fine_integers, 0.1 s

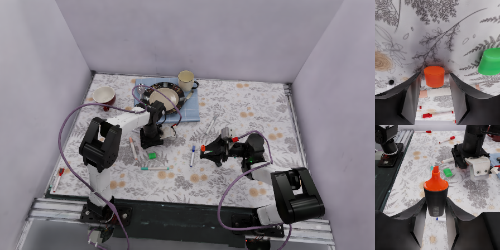R 233 -70 159, -1 100 0, 100 1 -2, 25. L 325 196 14, -1 1 -100, -98 -22 1, 41. Camera -132 -20 943, 53 2 -85, 7 -100 1
23332,-6951,15901,-12177,-11972,-11862,2522,32504,19572,1424,-24477,19650,278,4101

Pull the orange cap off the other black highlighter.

23331,-6951,15891,-12182,-11967,-11855,0,32460,19582,1966,-24477,19650,278,4254
